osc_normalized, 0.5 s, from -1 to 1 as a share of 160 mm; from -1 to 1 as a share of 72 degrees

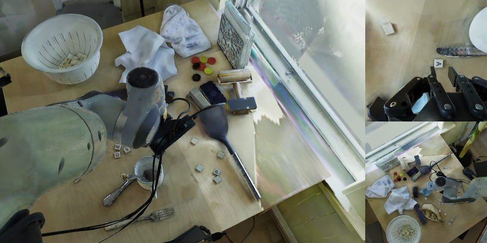R 621 57 45, 0 0 -100, -99 11 0, 31. Camera 393 -240 897, 35 29 -89, 65 -76 1

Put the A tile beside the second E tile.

[0.005, 0.002, -0.006, 0.000, 0.000, 0.000, 0.30]
